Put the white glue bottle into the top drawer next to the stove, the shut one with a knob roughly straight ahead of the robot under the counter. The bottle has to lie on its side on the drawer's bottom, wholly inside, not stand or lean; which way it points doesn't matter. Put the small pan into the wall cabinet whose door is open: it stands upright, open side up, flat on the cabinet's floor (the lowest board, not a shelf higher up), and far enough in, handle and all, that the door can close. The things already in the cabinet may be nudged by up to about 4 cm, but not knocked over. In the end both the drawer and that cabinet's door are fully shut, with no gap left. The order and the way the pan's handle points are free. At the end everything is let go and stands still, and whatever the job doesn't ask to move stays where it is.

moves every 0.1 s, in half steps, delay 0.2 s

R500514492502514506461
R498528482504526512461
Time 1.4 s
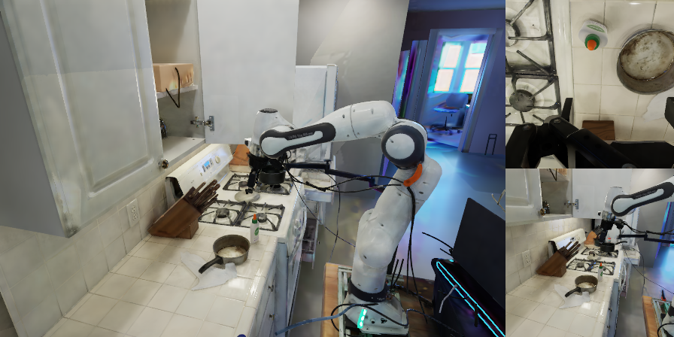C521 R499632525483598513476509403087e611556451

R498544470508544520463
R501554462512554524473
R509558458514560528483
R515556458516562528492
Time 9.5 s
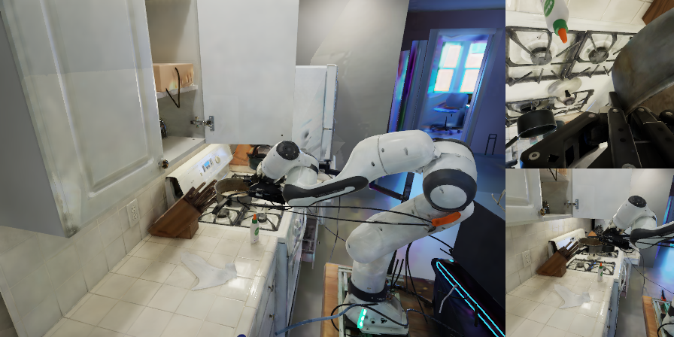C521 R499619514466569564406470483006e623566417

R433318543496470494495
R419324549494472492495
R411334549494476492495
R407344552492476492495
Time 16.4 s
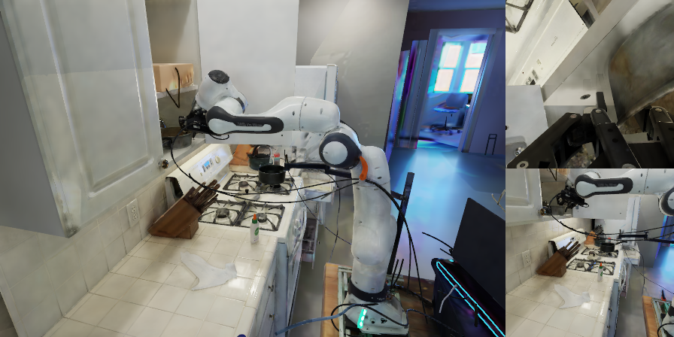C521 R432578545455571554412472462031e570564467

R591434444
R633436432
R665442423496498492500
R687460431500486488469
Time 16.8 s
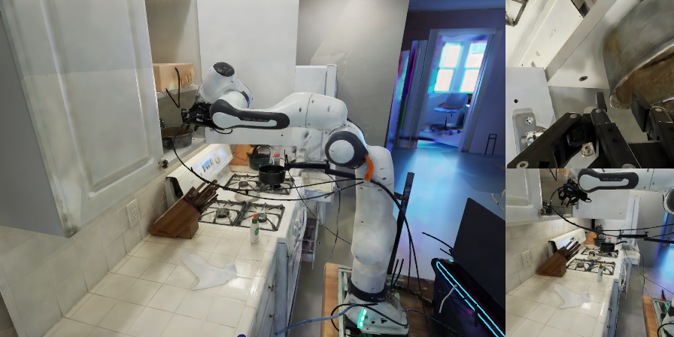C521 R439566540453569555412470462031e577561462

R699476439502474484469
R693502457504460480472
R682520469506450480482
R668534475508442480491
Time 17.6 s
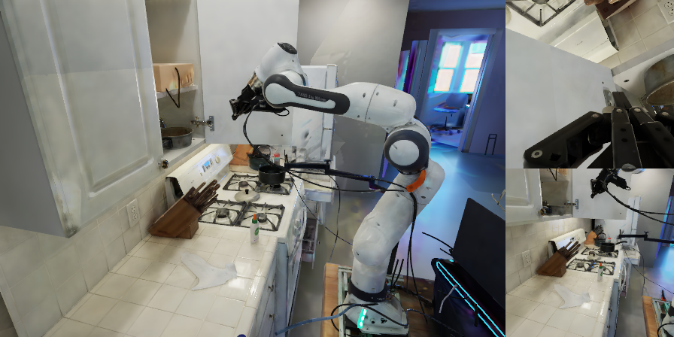C521 R486557532446573542429487431000e614557444

R659530467508420480500
R668528475506420482500
R672526483504420484500
R672526499500428486500
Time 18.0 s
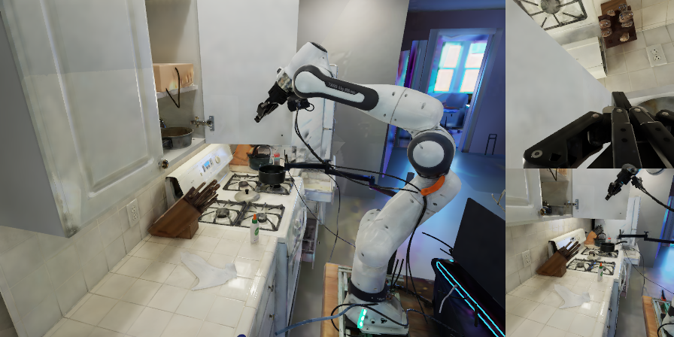C521 R510560532443577527455498411000e630561443

R670524513498434490500
R662516525496438492500
R657510533496442492500
R629504560496444492500
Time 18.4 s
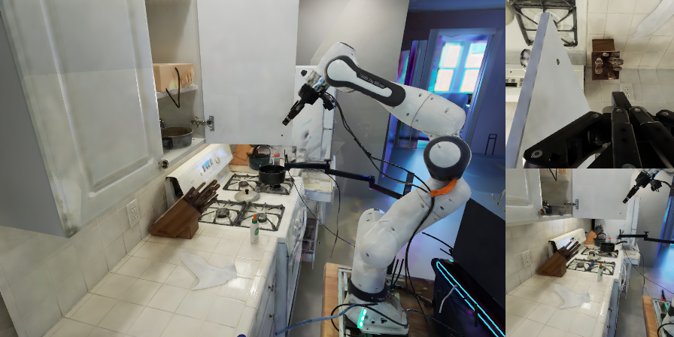C521 R538564535443581511484502401000e641566447

R603500584498446492500
R554496609500452494500
R516494628502458494500
R470490621502462492500
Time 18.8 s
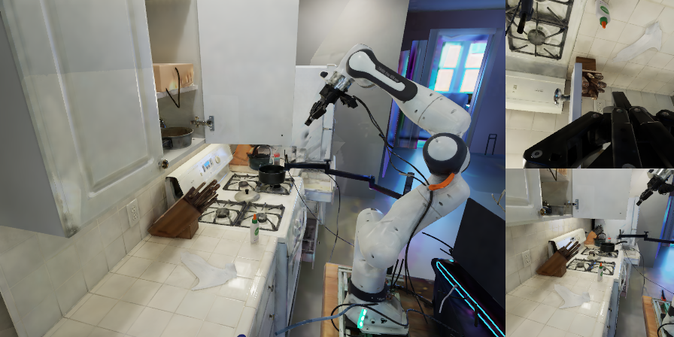C521 R559566546443582496507500400000e643568457

R440484605502466492500
R407476568504474492500
R387470534508478494500
R386468500508482494500
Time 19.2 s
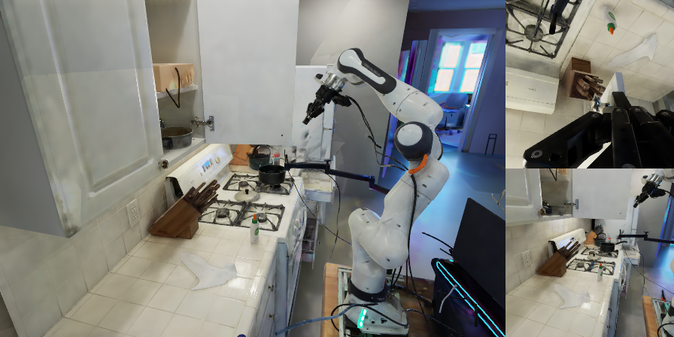C521 R553569564445582486521497402000e631566474

R396474480506486496500
R427480461504488498500
R455484449502490500500
R475488432500494502500
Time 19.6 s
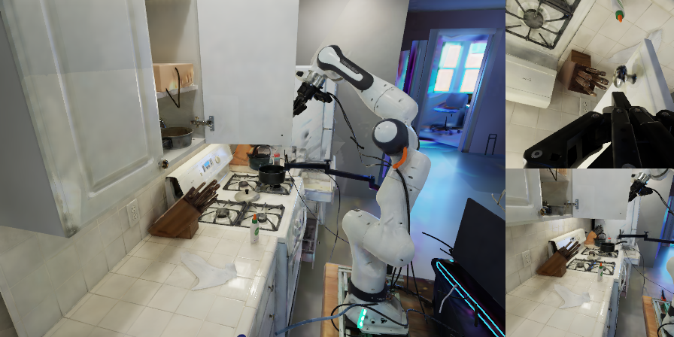C521 R536566563448584484528500404000e620564480

R483494414498494502500
R478502392496500504500
R472506374494504508500
R462508355494508510500
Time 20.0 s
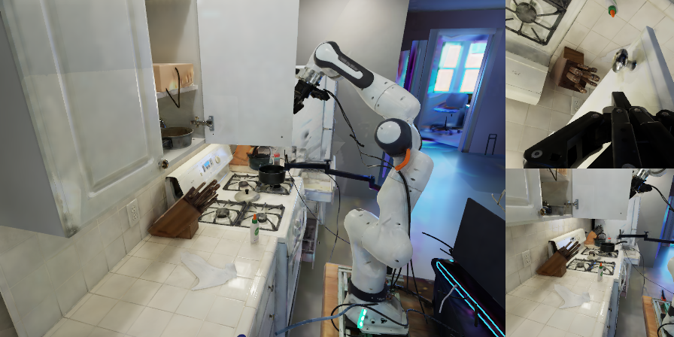C521 R534564553450585485530501405000e622562474

R457510341494510512500
R445512329494510512500
R437516323494512512500
R421518327496512510500
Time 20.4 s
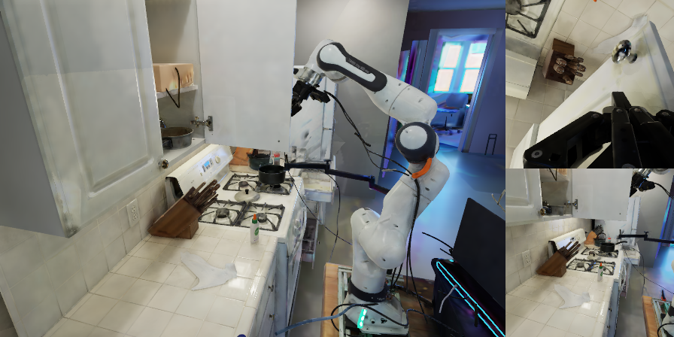C521 R527562532446583487524501403000e632563463

R411520335496514510500
R397522348496514510500
R388522356496514508500
R376520370494514508500
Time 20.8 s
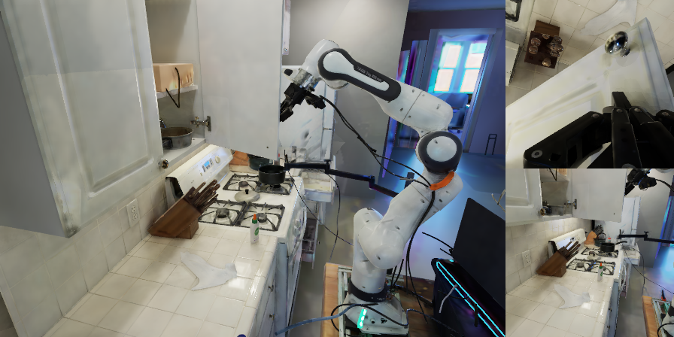C521 R514562507442581492517502402000e639565455

R364518382492516508500
R352514400492516508500
R343512417492516508500
R333510437494516508500
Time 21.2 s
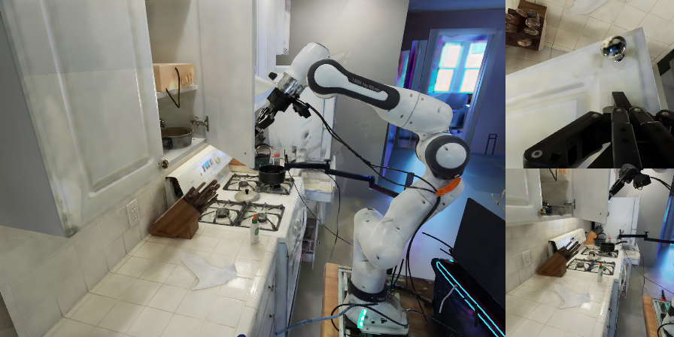C521 R494563488438578496509503400000e635563451

R329508449494516506500
R333502469494514504500
R338496483494514504500
R348490497496512504500
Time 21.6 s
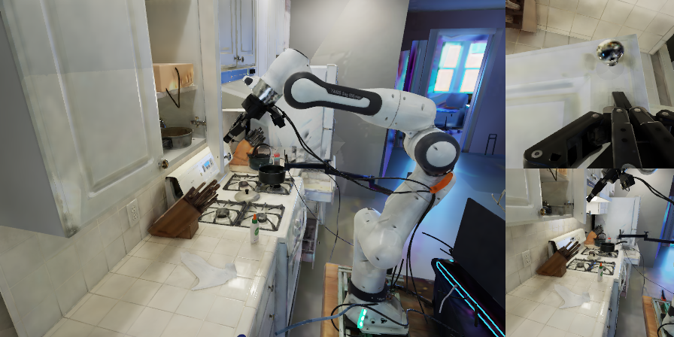C521 R472566477435576501502502400000e623559450

R356490504496512504500
R376488510498510504500
R392488514498510502500
R412488515500508502500
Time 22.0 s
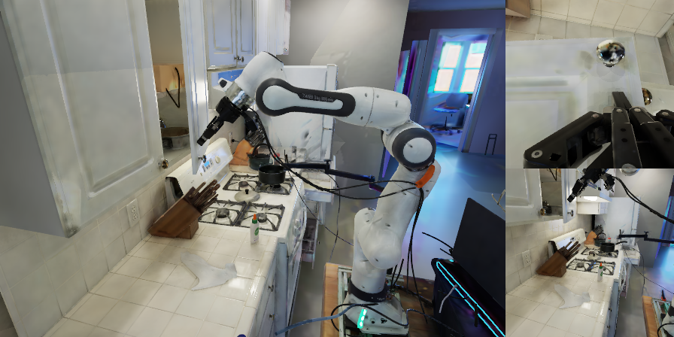C521 R452566475433574503497500400000e608556450

R424488515500506502500
R432488513
R438488513
R442490513500504502500
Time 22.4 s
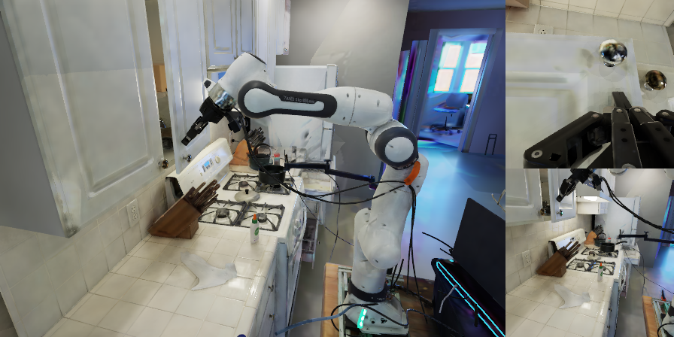C521 R442566475433574504494500400000e598556452

R444490513
R446492511
R448492511500504502500
R460492509
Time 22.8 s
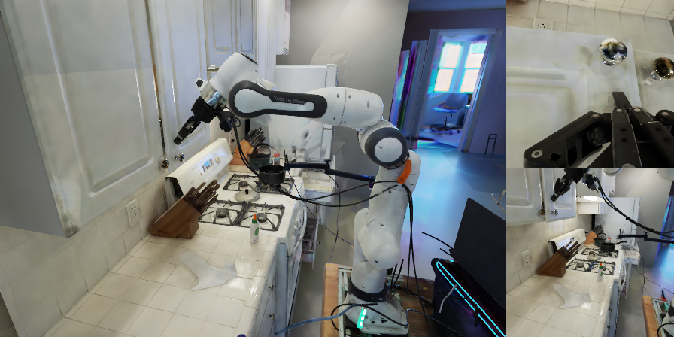C521 R436566476432573505493500400000e592556452

R470492506
R480492506
R482492506
R482492506
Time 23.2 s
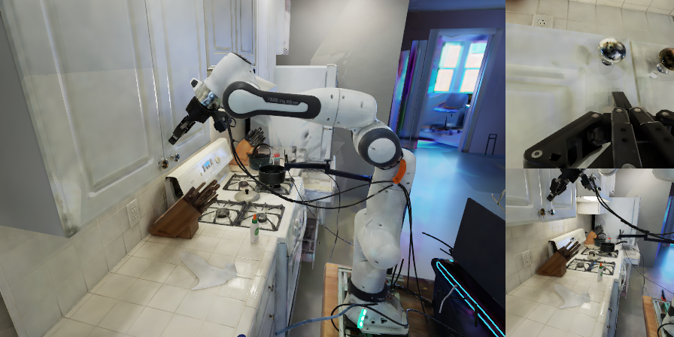C521 R433566477432573505492500400000e589557453

R482492506
R482492506
R482492506
R506502508
R530512508
R576536511500502498540
R622562512498502496540
R654596515494502488540
R670620519490500482540
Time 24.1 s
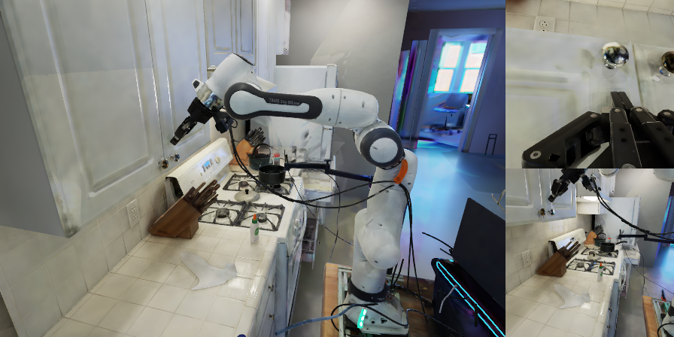C521 R437568478433574506491500400012e594556452

R668640523484498476536
R662652525480496472527
R658658525478496470518
R652656523477496468509
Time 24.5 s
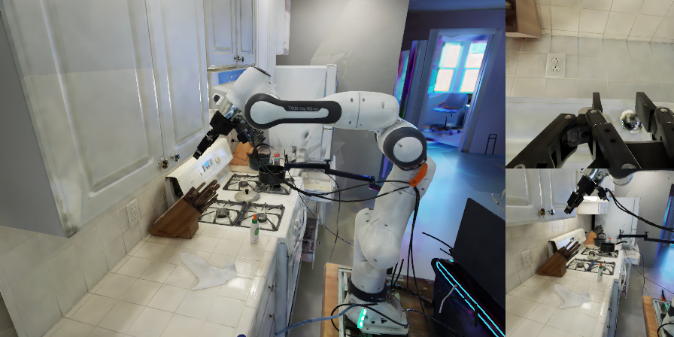C521 R457585484441581504487496401047e608556451

R650654520477496468500
R648650518475494468500
R646648516476494470500
R644646516474494470500
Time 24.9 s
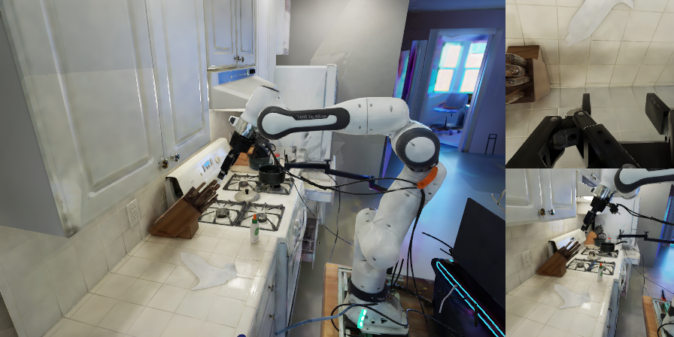C521 R477607490456590498483489402057e617557450

R644644514474496472500
R642644512474496472500
R638642510474496472500
R636642510474494472500
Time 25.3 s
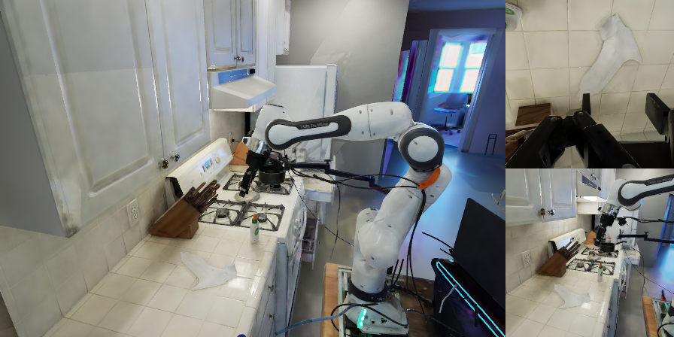C521 R496629497471595489479482404057e622558450

R630646508476494476500
R626650508478494478500
R616660504480494482500
R608664502482496488500
